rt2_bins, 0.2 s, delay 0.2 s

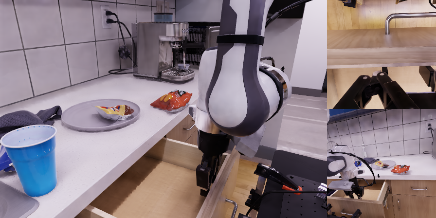R 321 -25 -78, 1 0 -100, -5 100 0, 52. Camera 177 443 317, 48 -80 -36, -86 -51 0

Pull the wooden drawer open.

0 128 128 128 128 128 128 102
